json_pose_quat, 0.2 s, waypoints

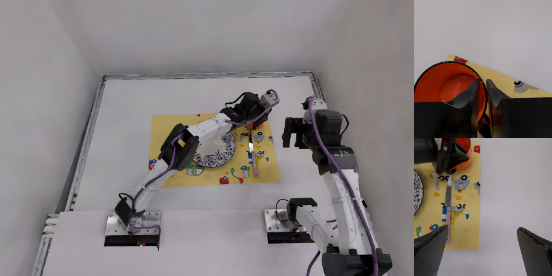R 246 -301 241, 78 1 -62, 1 -100 0, 90. L 428 -246 85, 38 -81 -45, -90 -44 1, 9. Camera -159 16 960, 49 0 -87, -2 -100 -1
{"right": {"position": [0.246, -0.301, 0.241], "rotation": [0.001, -0.900, -0.004, -0.435], "gripper": 0.090}, "left": {"position": [0.428, -0.246, 0.085], "rotation": [0.282, 0.723, -0.450, 0.442], "gripper": 0.009}}

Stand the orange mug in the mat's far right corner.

{"left": {"position": [0.428, -0.246, 0.086], "gripper": 0.038}}
